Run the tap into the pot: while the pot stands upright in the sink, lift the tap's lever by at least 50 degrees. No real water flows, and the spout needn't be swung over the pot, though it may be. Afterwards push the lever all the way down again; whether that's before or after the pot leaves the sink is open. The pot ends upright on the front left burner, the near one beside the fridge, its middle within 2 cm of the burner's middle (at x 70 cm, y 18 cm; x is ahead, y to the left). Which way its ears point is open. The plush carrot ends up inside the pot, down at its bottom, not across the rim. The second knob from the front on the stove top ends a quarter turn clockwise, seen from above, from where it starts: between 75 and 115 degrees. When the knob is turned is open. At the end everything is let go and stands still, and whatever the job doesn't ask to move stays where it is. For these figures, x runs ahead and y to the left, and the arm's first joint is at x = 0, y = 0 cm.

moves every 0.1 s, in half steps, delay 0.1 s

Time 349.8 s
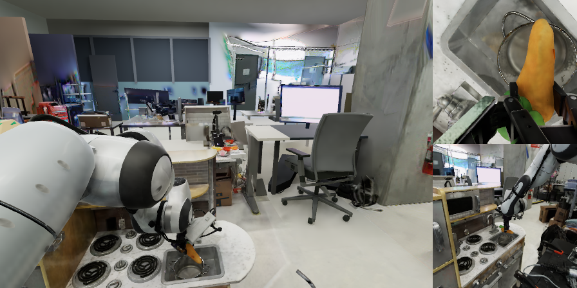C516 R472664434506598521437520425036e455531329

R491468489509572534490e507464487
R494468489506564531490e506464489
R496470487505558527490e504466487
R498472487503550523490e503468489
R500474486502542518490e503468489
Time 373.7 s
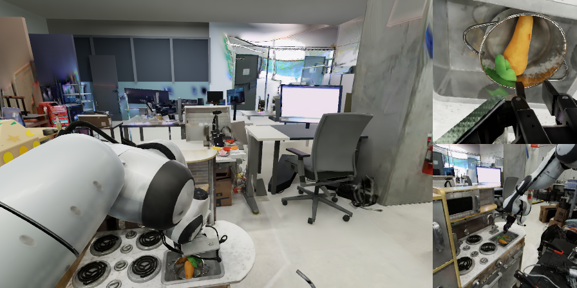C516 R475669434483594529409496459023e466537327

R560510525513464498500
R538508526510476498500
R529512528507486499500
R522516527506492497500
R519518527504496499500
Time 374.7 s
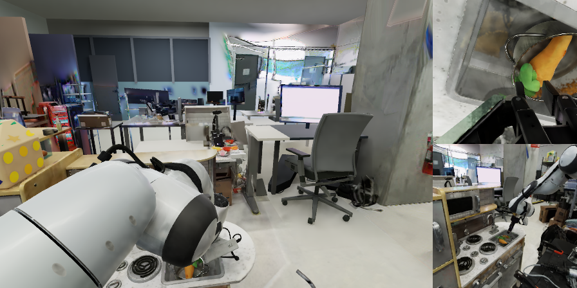C516 R484674436479593530416498446023e474546325

R520508517
R519504515
R514500514
R513498513
R511498511
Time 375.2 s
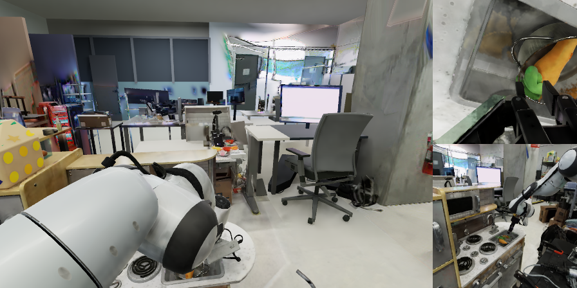C516 R486676437479593530416499446023e474549325

R511498511
R509498511
R506500508
R501500504
hold
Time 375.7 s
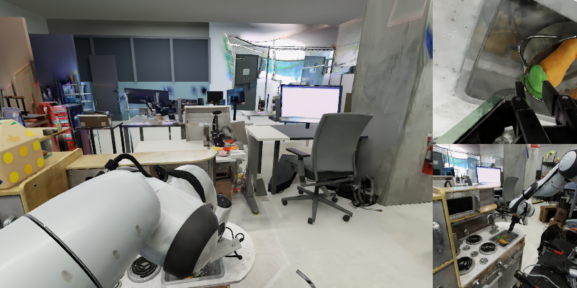C516 R487676438479593531417500445023e475550325

hold
hold
hold
hold
hold
R496514504500496500500
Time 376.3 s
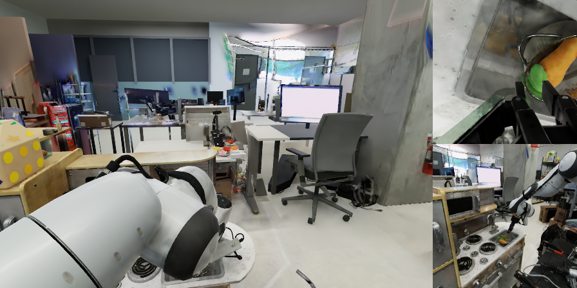C516 R487676438479593531417500445023e475552325

R493528510500494500500
R489540514500492500500
R490546518501492499500
R490544521503494497500
R490538521503494497500
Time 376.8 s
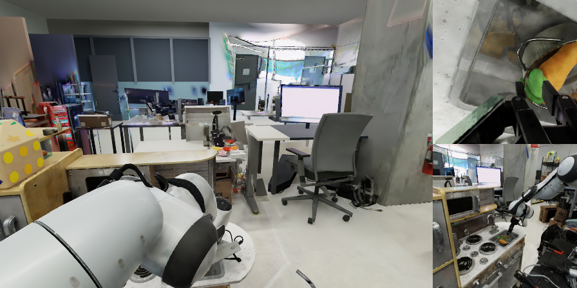C516 R486681439478593530418498443023e474557326

R490534521503496497500
R492530520
R496522516
R497520514
R497520514
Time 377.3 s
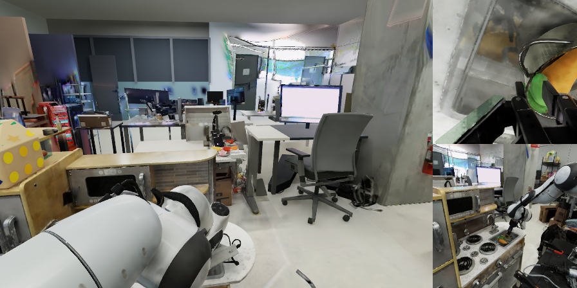C516 R484686441478593530418499443023e472564326

R497518514
R496520513
R496522513
R496522513
R497516511
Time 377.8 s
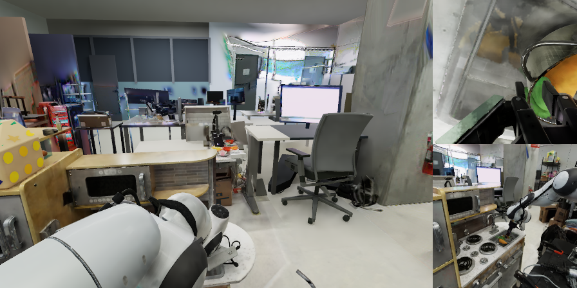C516 R484689442477593530418498443023e470568326

R499510510
R499506507
R499502507
R497502506
R499502504
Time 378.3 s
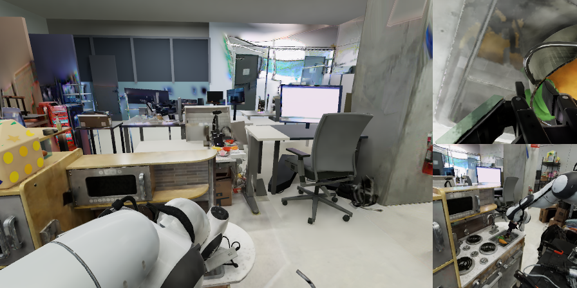C516 R484690443478593530418499443023e469571326

hold
hold
hold
hold
hold
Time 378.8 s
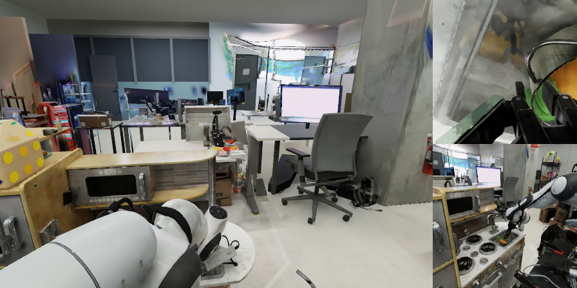C516 R484690443479593530419501442023e468572326

hold
hold
hold
R497498500500500503478
R497498500500500503478
R497498500500500503481
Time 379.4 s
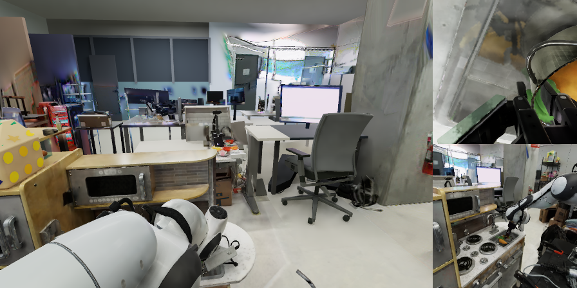C516 R484690443479593530419500442015e468572326

R500498500500500500490
R500500500500500500493
R500500500500500500493
R500500500500500500493
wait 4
R500482500
R500466500
R500448500
R499434499
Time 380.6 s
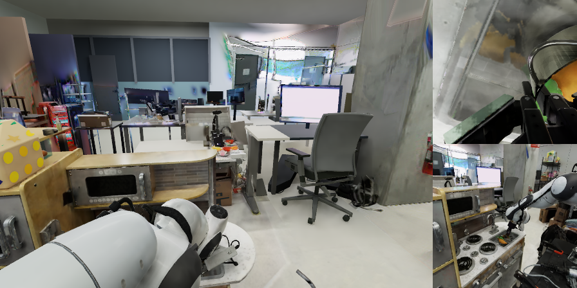C516 R484689444478593530419500442007e468570326

R499418493
R497408489
R496398484
R496390482
R494386480
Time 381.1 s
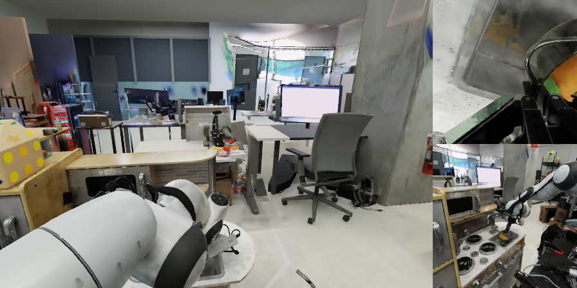C516 R484675446478593531420501440006e470559327

R493386476
R493416473
R491446472
R493474470496504501494
R493488473496506501494
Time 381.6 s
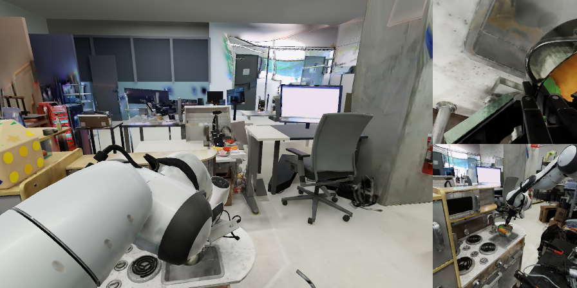C516 R484662446478593531420501440006e472546326

R494492477499506501494
R494488483
R494488486
R490494485
R488504483
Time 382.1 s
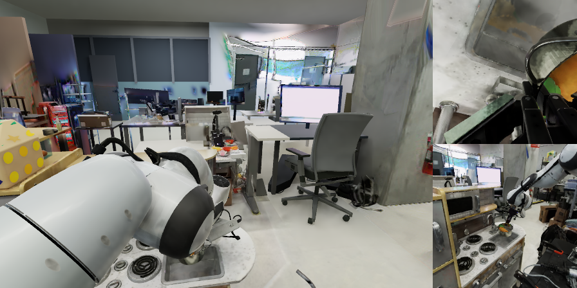C516 R485660445479593531419501442006e473543326

R490512487
R493512493
R499510499
R501504504
R503500506
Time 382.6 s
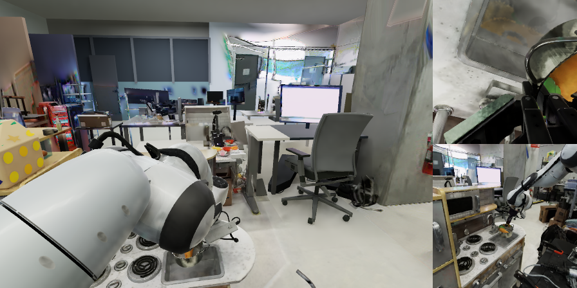C516 R483661442478593530419500442006e473541325

R503500506
R501500507
R501500507
R501500507
R501500507
R503502506
R501504504
R500504503
R499506501
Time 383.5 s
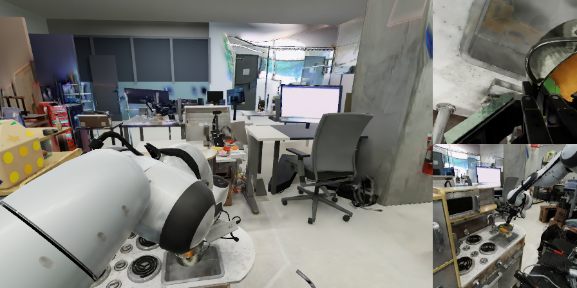C516 R484660443478593531418500442006e473541325

R499506501
R470506493499506501494
R440504487500514500494
R429502484499518499494
R413498474499522499494
R410490463497524497494
R429482458496522496494
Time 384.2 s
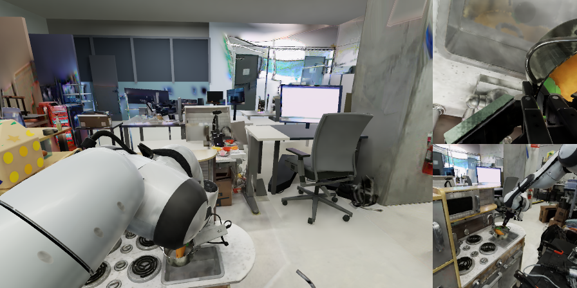C516 R473663444479592534414499449006e469540327

R430478451494524494494
R430476448494526494494
R439478448496524493494
R434478447496524493494
R430478446497526494494
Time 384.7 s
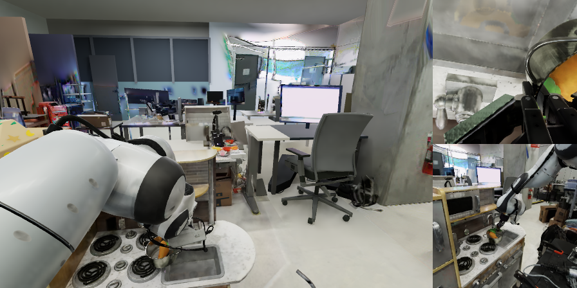C516 R457663441483592535408498461006e460534329

R440478450497524494494
R436478448497526494494
R433476448497528494494
R443476453497524494494
R437476453499524496494
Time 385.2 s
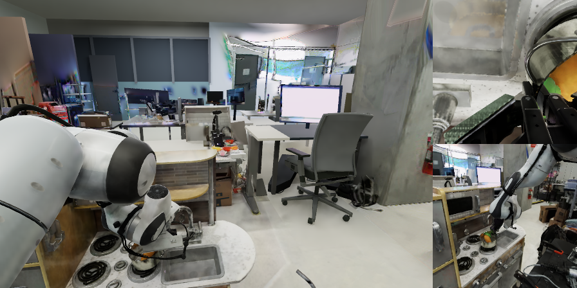C516 R440663436489592537403498476006e445528330

R434474453499526496494
R446476455499526496494
R441476454499526496494
R436476454499528496494
R446476458500524494494
